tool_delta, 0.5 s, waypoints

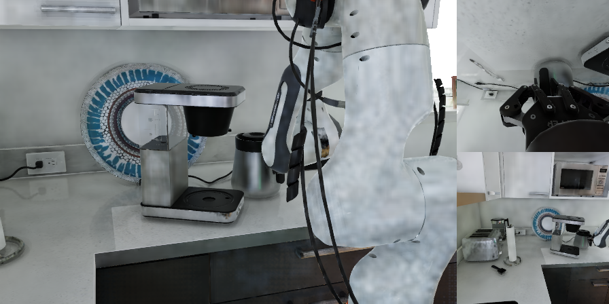R 155 364 1208, -6 74 67, -99 5 -15, 39. Camera 464, 0 25 97, 100 0 0

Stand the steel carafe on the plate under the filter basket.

R469407539511493504501
